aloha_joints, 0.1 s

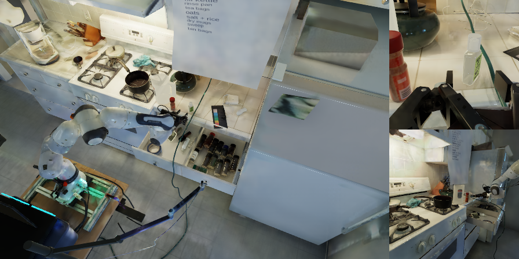R joints -54 41 15 -96 121 141 32, 675 -472 267, 96 -10 -24, -10 -100 1, 56. Camera -294 -975 1638, 52 22 -82, 39 -92 0
[-0.947, 0.709, 0.259, -1.668, 2.106, 2.465, 0.554, 0.64]

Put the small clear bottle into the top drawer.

[-0.919, 0.793, 0.253, -1.553, 2.070, 2.484, 0.602, 0.63]
